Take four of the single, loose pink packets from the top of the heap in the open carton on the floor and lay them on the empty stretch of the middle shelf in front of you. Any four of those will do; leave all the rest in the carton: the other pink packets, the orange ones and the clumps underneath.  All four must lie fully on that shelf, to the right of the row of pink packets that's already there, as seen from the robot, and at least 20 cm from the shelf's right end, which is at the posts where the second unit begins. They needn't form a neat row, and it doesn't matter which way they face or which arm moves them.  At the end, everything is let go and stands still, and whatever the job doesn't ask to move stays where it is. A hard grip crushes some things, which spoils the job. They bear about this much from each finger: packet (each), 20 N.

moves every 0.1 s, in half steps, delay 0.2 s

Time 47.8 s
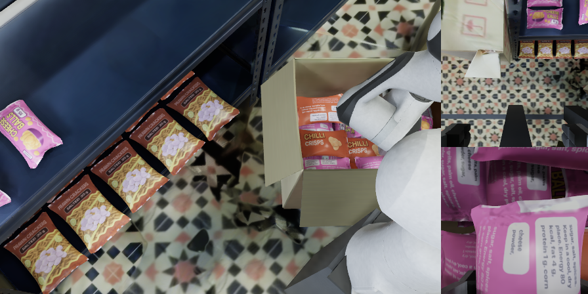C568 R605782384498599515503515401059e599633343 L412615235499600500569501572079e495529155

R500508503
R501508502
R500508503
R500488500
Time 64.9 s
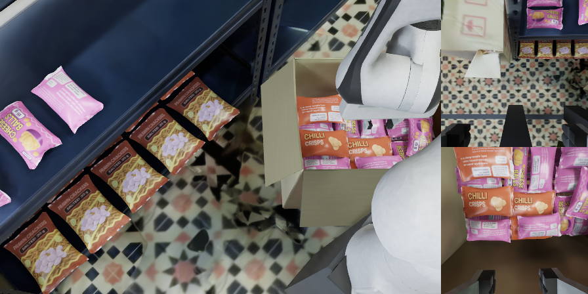C568 R588729356501597474600500502039e575572349 L412615235499600500569501572079e495529155

R562650445
R559650442
R554636448
R550622456
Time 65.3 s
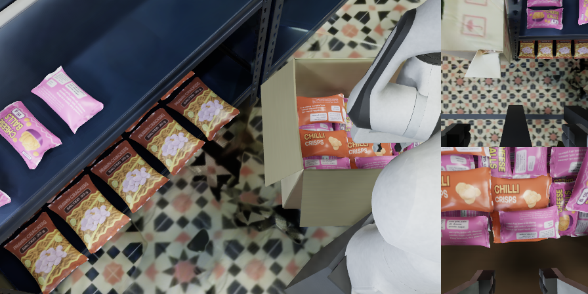C568 R597748349501596472600500501039e585592353 L412615235499600500569501572079e495529155

R537600472
R526582484
R518552497
R514530502
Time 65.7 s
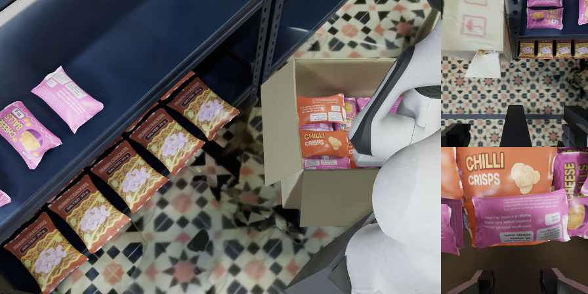C568 R602765342501596472600500501039e590609352 L412615235499600500569501572079e495529155

R512512504
R511504502
R509502499
R508502497
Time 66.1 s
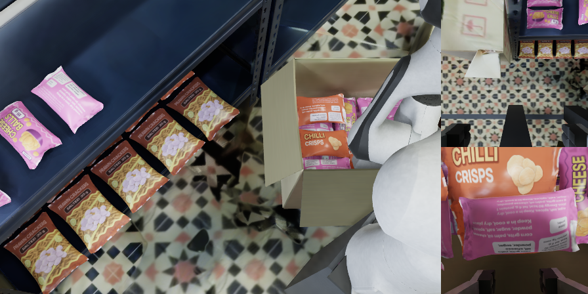C568 R603770342501596472600500501039e591614352 L412615235499600500569501572079e495529155

R509500496
R508502497
R505502497
hold
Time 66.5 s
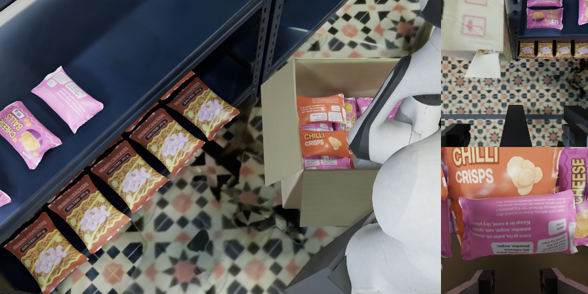C568 R604770342501596472600500503039e591614352 L412615235499600500569501572079e495529155

hold
hold
hold
hold
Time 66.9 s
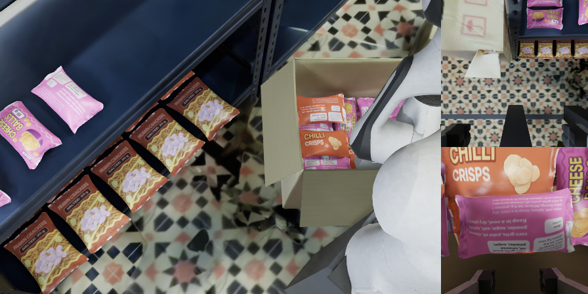C568 R605770342501596472600500504039e592614351 L412615235499600500569501572079e495529155

R499528496500502500500
R501554487500504500500
R501564487
R502568489
R501556494
R500542503
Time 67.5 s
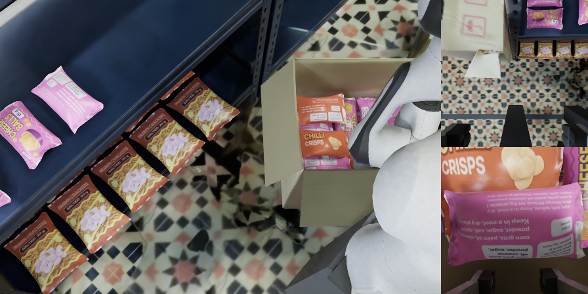C568 R605775340501596472600500504039e592619350 L412615235499600500569501572079e495529155

R500522510
R500508514
R497498531504506499500
R498496546510506500500
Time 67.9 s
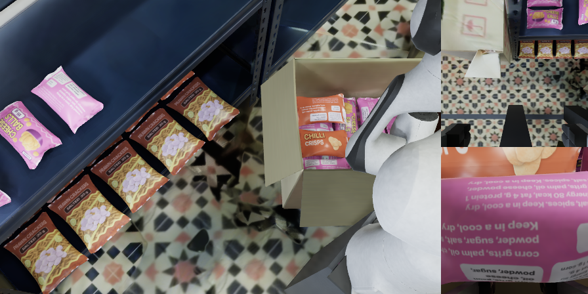C568 R605782339501596473600500504039e592626349 L412615235499600500569501572079e495529155

R496496561513506501500
R496494571517506500500
R499494576517504500500
R499494576520504501500
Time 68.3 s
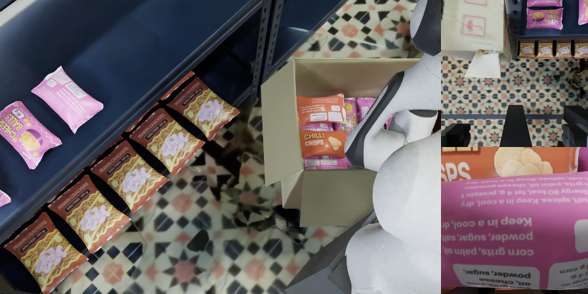C568 R605782345501597477600500503039e592626349 L412615235499600500569501572079e495529155

R499494554514504500500
R498494533508504501500
R498478511
R497460502
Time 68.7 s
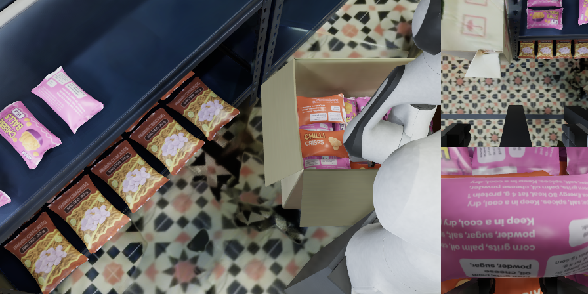C568 R605782355501599484600499503039e593626348 L412615235499600500569501572079e495529155

R495440511
R495420521
R493420525503530500508
R491426526503558498508
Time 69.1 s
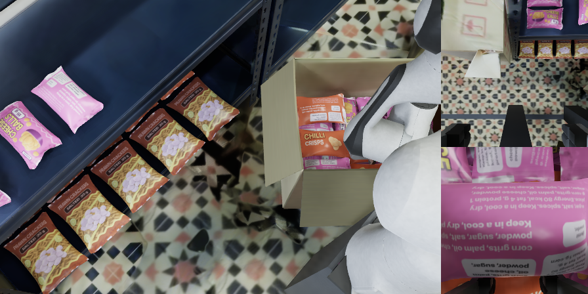C568 R606781356501599486600499502039e593625349 L412615235499600500569501572079e495529155

R490442521505592497514
R489454515507612495510
R489464515508624494515
R489470515508628494508
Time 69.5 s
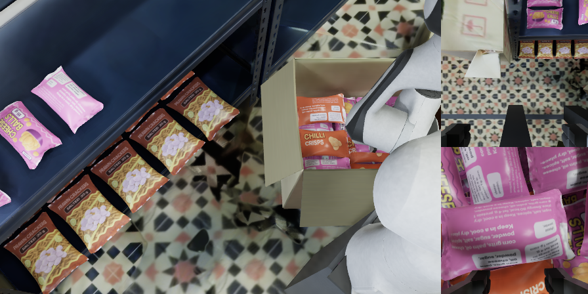C568 R606774361500599489597497475051e594619350 L412615235499600500569501572079e495529155

R490472517507630493514
R492474520507632493509
R494476526507632493515
R495478531510630493509
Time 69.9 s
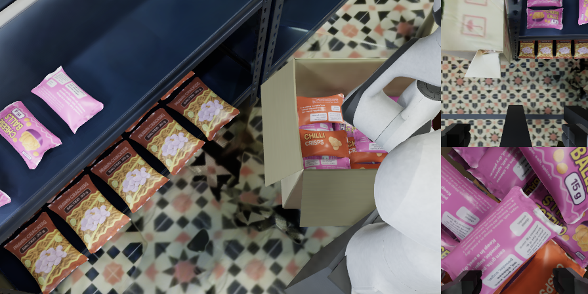C568 R605773363498600494564496423066e596619349 L412615235499600500569501572079e495529155

R496482525507594495507
R496486515505556497500
R499490506502530499500
R498492501500518500500
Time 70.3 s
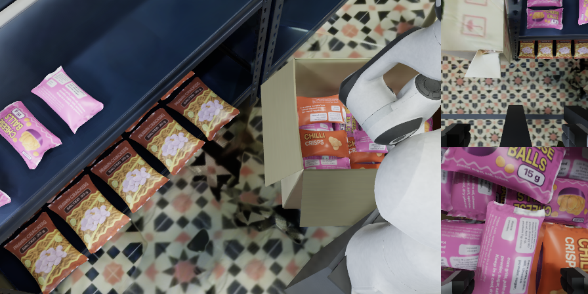C568 R605771367500600499514499401076e597619349 L412615235499600500569501572079e495529155

R497492500500512500500
R496492501500510500500
R494492502500508500500
R494492502
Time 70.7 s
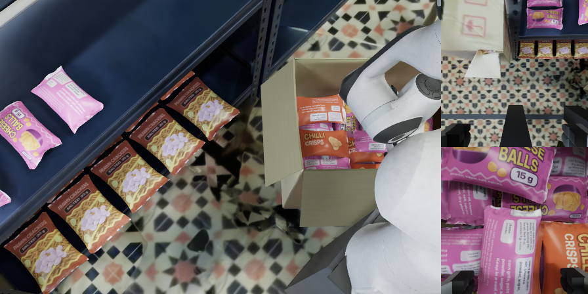C568 R605771367500600499506499400076e597618349 L412615235499600500569501572079e495529155

R498494501
R501494502
R503494500
R503494500
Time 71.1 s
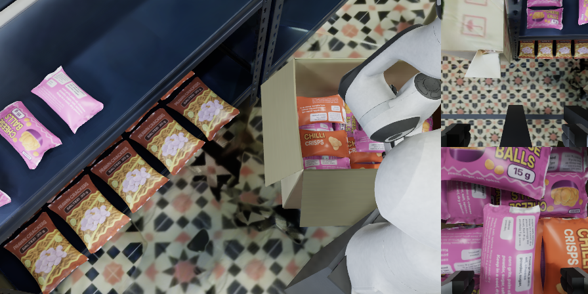C568 R604771367500600499503499400076e597618349 L412615235499600500569501572079e495529155

R502494499
R500496497
R499496496
R499498496
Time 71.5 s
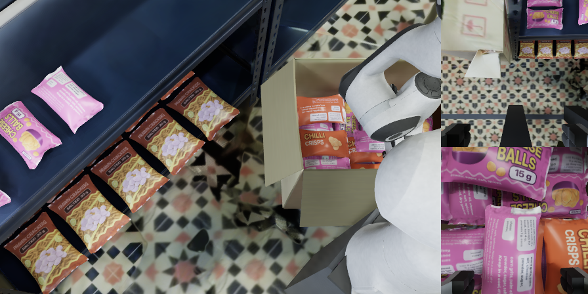C568 R604770368500600499503499400076e597618349 L412615235499600500569501572079e495529155

R499498496
R499498496
R499498496
hold
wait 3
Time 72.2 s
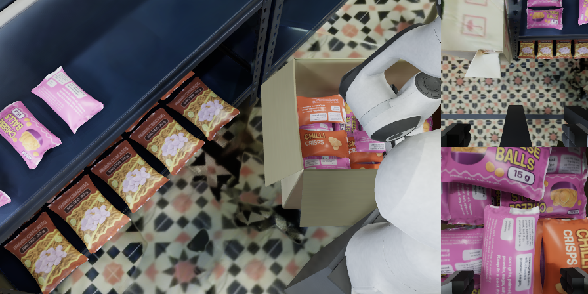C568 R604770367500600499503499400076e597618349 L412615235499600500569501572079e495529155

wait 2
R499510513496508501500
R502518523493516500500
R502528528494516499500
R501534529498510497500
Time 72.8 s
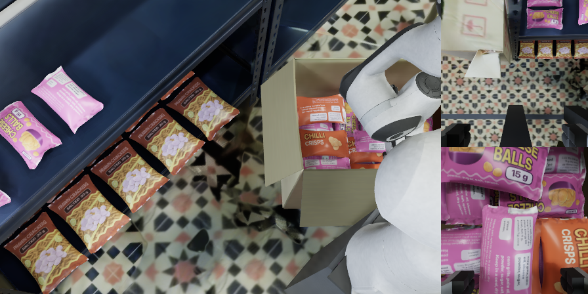C568 R604770367499600498501498400076e596617349 L412615235499600500569501572079e495529155

R499550520
R500566507
R504576499
R508580497
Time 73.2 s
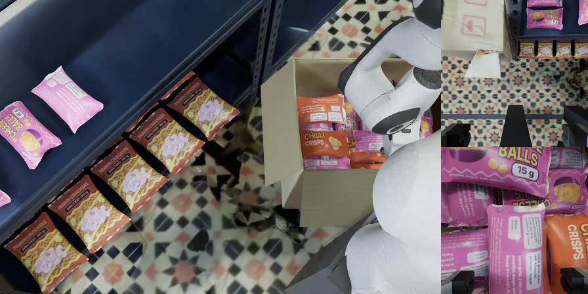C568 R604771370499600495497495400076e589618352 L412615235499600500569501572079e495529155

R507574500
R505564504
R503550508
R503538508
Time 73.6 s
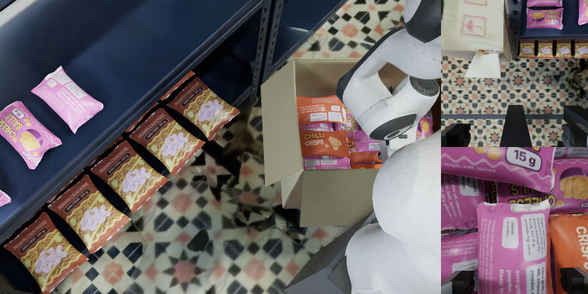C568 R604778369498600494496494400076e588624351 L412615235499600500569501572079e495529155

R502530506
R502526506
R502526503502500499495
R502526503502500499495
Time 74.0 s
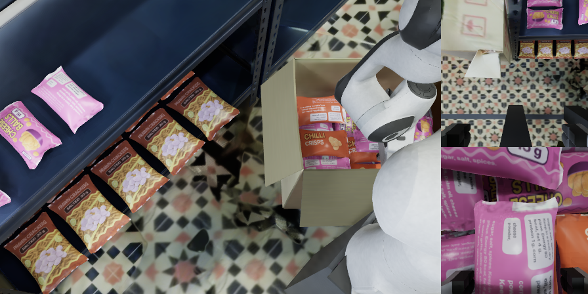C568 R605780369499600495496495400076e587627350 L412615235499600500569501572079e495529155

R501524502502500499495
R501520502502500499495
R501514502502500499495
R502506503502500499495
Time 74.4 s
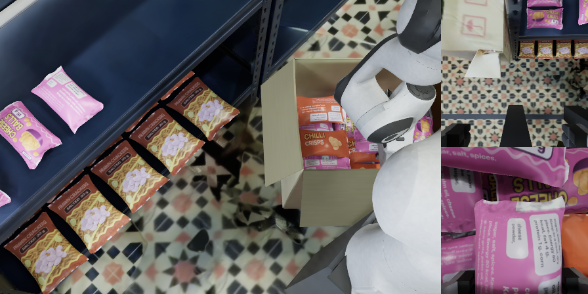C568 R605782369499600495496495400068e587629349 L412615235499600500569501572079e495529155

R502500503502500499495
R501498502500500500495
R500498500500500500495
R500498500500500500495
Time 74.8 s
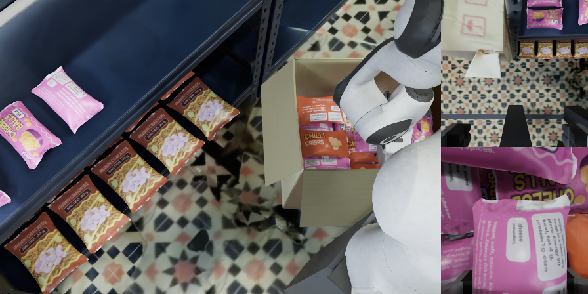C568 R605784370499600496495496400061e587631349 L412615235499600500569501572079e495529155

R499498498500498500495
R499498498500498500495
R499490498499500498509
R499484498
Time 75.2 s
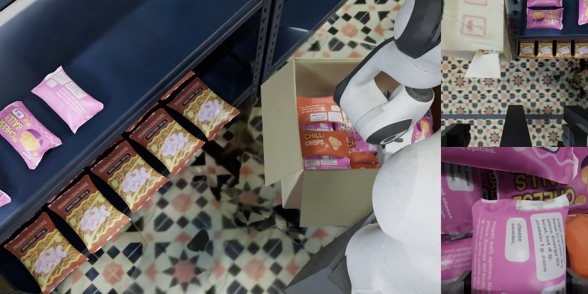C568 R605784370499600496495496400060e587631349 L412615235499600500569501572079e495529155

R494460499
R490438500
R486418500
R481400501
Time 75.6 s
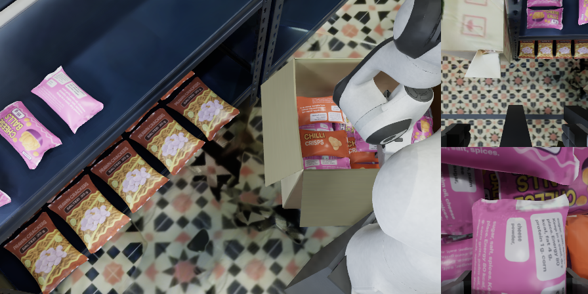C568 R605783370500600496495496400060e587630349 L412615235499600500569501572079e495529155

R478388500
R476384497
R480406492
R484430487
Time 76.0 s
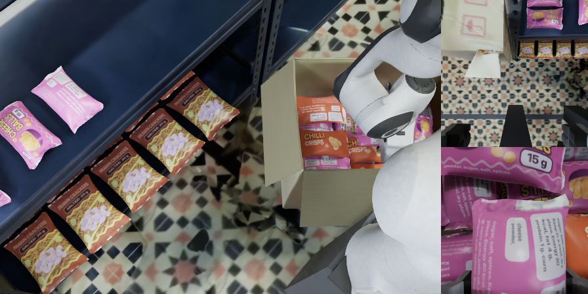C568 R604775372501600497496497400060e587623351 L412615235499600500569501572079e495529155

R489452484
R490468482
R491476484
R493484490
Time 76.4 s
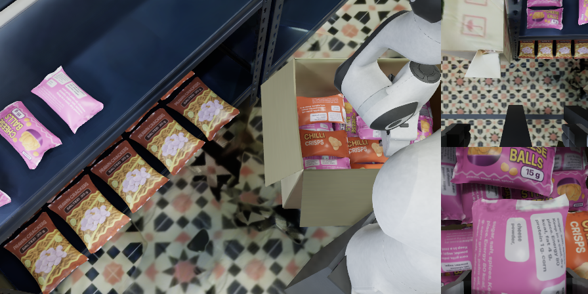C568 R603767372501600496496496400060e587614353 L412615235499600500569501572079e495529155

R497490495
R500496500
hold
R504502502
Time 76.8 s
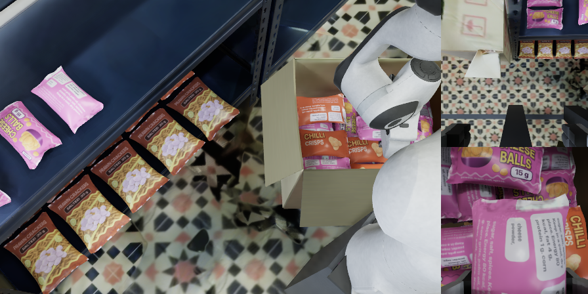C568 R601764370500600495494495400060e587611353 L412615235499600500569501572079e495529155

R504504502
R502504503
R501504504
R501504504
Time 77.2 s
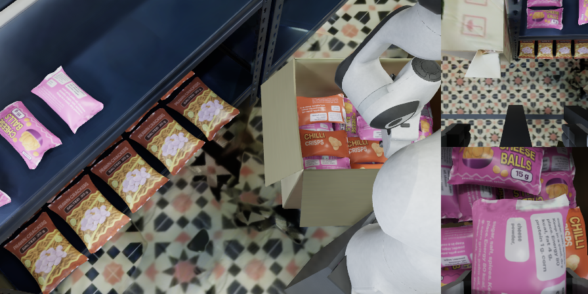C568 R602764370500600495495495400060e588611353 L412615235499600500569501572079e495529155

R501504504
R501504504
R501504504
R485452513501470502500
R469400522501440502500
R452352526501416502500
R440316522498404501500
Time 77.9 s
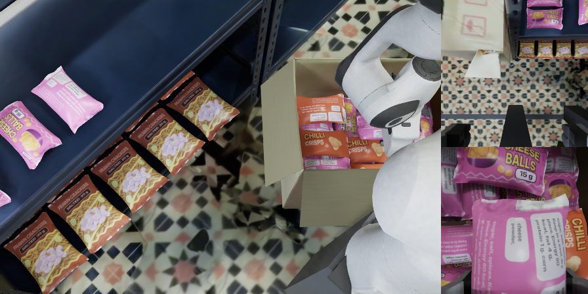C568 R601763372500600496502496400060e587609353 L412615235499600500569501572079e495529155

R422308508497398500500
R410314490496396501500
R389330467493400500500
R374344452493404500500
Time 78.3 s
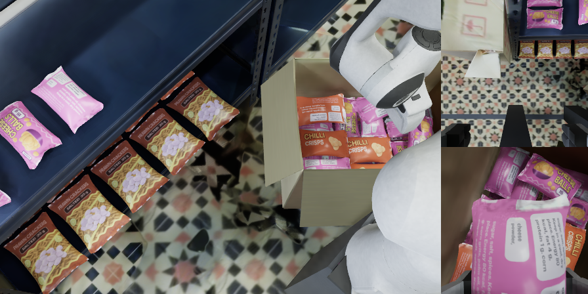C568 R593742379501600500546499411060e582590353 L412615235499600500569501572079e495529155

R354366438493410497500
R340380428493412497500
R333394424496414498500
R330402424496414498500
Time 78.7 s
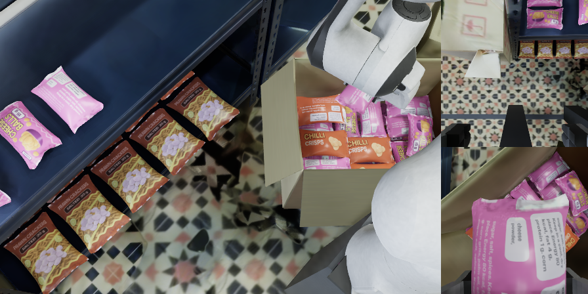C568 R574721377500600499582499442060e569569348 L412615235499600500569501572079e495529155

R334404426499414498500
R336406429499416498500
R337404431499416498500
R341404433499416498500
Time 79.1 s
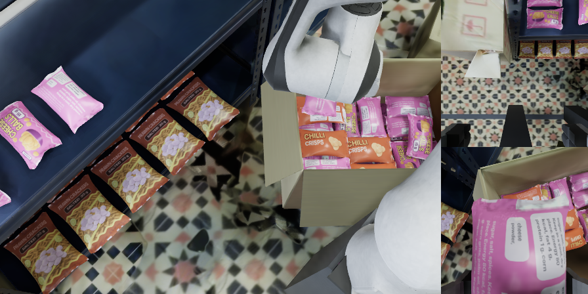C568 R547708368501600499598499482060e550556339 L412615235499600500569501572079e495529155

R342404434499416498500
R343404436499418498500
R344408440499418498500
R343414449500418497500
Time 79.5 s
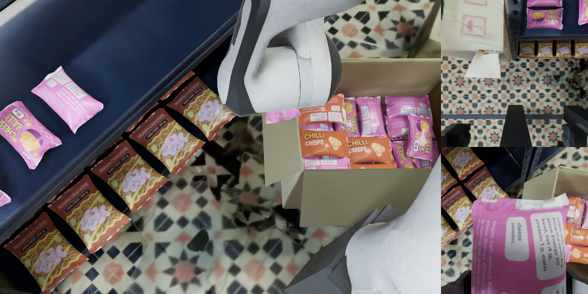C568 R520696360500600500597500524060e536545323 L412615235499600500569501572079e495529155

R340426466500426497500
R334438486500436497500
R331458516501456494500
R331474537501474494500
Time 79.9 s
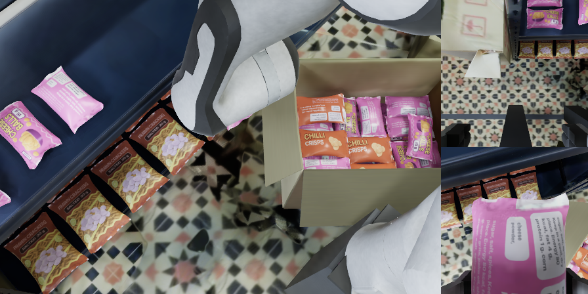C568 R493684352499600500580501560060e530538308 L412615235499600500569501572079e495529155

R331494559503488493500
R328514571503496493500
R339532580503500491500
R350544585503500491500
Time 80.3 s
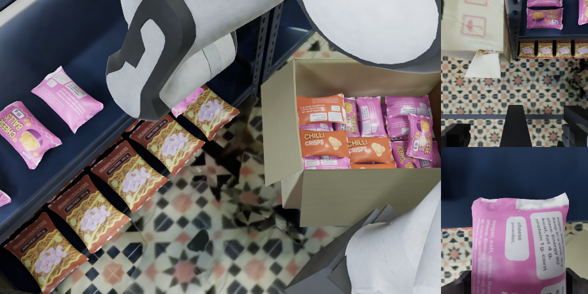C568 R467675355496600499569503572060e525539304 L412615235499600500569501572079e495529155

R375554587503502491500
R395556588505502489500
R429564569505502489500
R454568554505504489500
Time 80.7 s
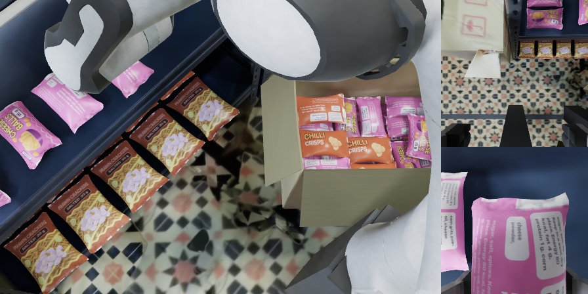C568 R445676365496600498568504573060e515549309 L412615235499600500569501572079e495529155

R478566535505504489500
R493560522505504489500
R500544514504504492500
R504528512504504492500
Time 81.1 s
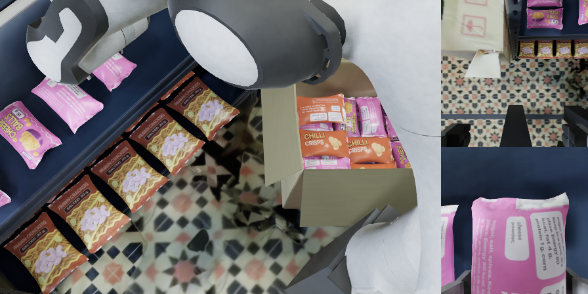C568 R437683371497600498568503573060e509558314 L412615235499600500569501572079e495529155

R504516512505504494518
R504512512505504494518
R502512510505504494512
R504512509505504494500
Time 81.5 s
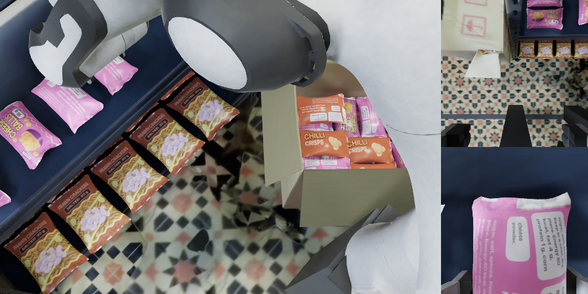C568 R437686372498600498568503573072e508561315 L412615235499600500569501572079e495529155

R505514507505502494500
R503512505504502495500
R501510504
R500504503
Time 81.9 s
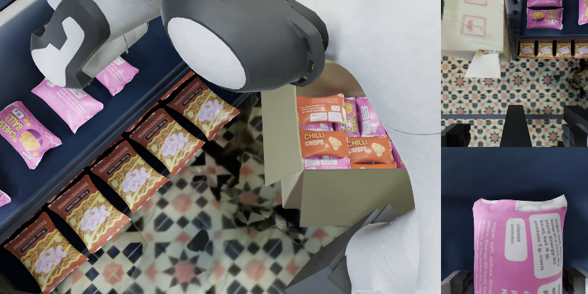C568 R437687372500600500569501573078e507562315 L412615235499600500569501572079e495529155

hold
hold
hold
hold
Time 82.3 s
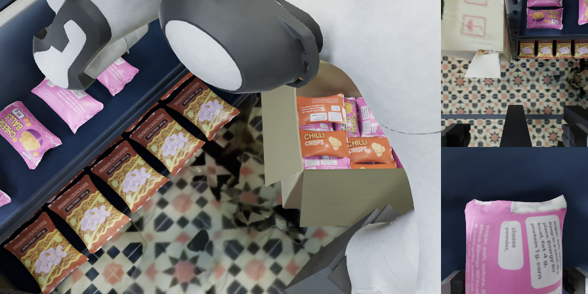C568 R437688373501600500569499572078e507563315 L412615235499600500569501572079e495529155

hold
hold
hold
hold
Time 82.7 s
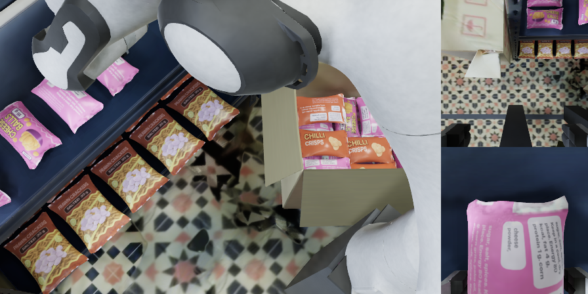C568 R437688373501600501569499572078e507562315 L412615235499600500569501572079e495529155

hold
R503476498
R505456494
R524444476
R544438458
R578446434500506500500
R607458416500512500500
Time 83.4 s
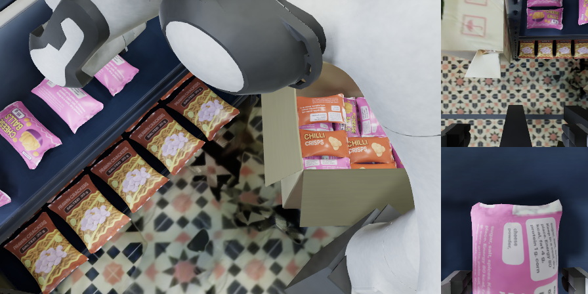C568 R437685373501600501569499572078e508560314 L412615235499600500569501572079e495529155

R647468410501538502495
R677476411503562500495
R697480416504582502495
R704482422502594503495
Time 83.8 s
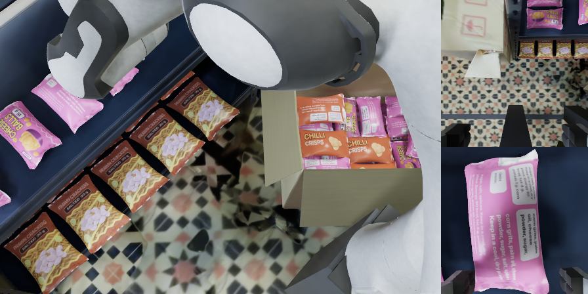C568 R450682365503600501576498565072e513551309 L412615235499600500569501572079e495529155

R704488433502594506495
R701496443502592506495
R701512463503582505495
R700524475503574505495
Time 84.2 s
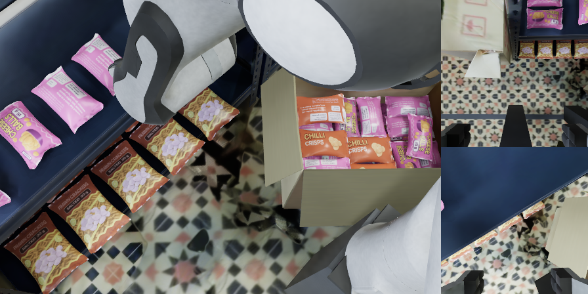C568 R478682357504600501597495525061e521541304 L412615235499600500569501572079e495529155

R698538494503566505495
R694548506503564505495
R690556517502560503495
R689566522504558502495
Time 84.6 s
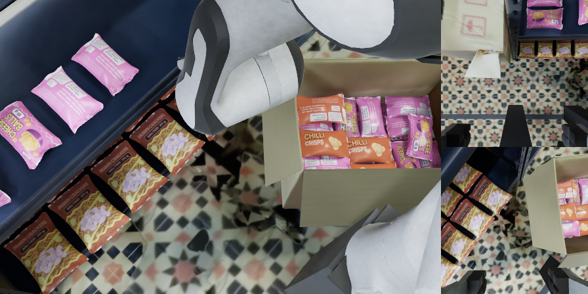C568 R507687354504600501599496486052e528539308 L412615235499600500569501572079e495529155

R687574523503558500495
R686580522503558500495
R685582520502558499495
R680582521502558499495
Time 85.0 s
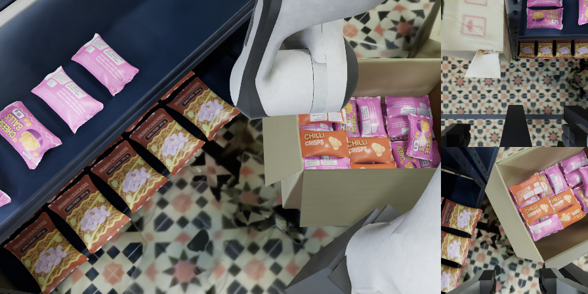C568 R535695359503600501589497455034e540544324 L412615235499600500569501572079e495529155

R675582527503558500495
R670582530503556500495
R669584533506556501495
R672584534506556501495
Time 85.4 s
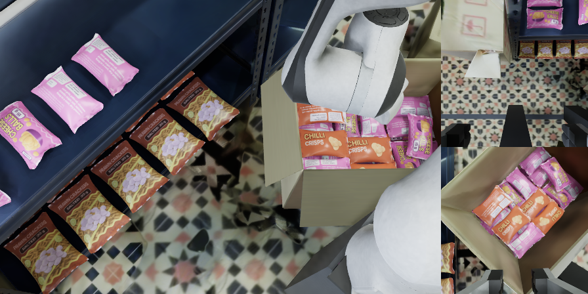C568 R564706362505600500570496429027e559553338 L412615235499600500569501572079e495529155

R671590532506556501496
R671596532504556499495
R657608530504556499495
R643620527503554500496
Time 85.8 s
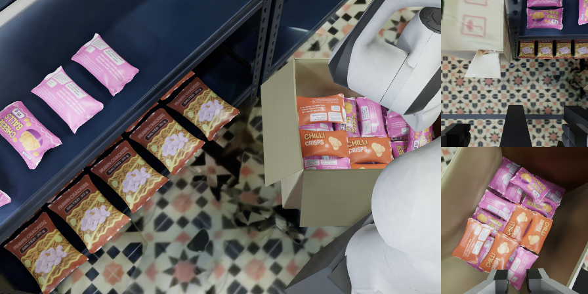C568 R590716366505600500546497411008e579564345 L412615235499600500569501572079e495529155

R616634524503550500495
R599646519503544500496
R578656514503540500500
R568662511503538500500
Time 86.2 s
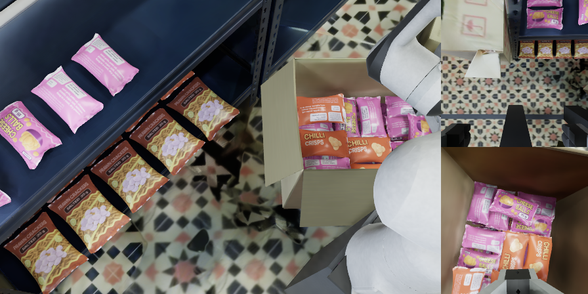C568 R613731369505600499521498402000e594579347 L412615235499600500569501572079e495529155

R555652508503534500500
R549640507504530499509
R535614508503520498500
R522592507504514499500
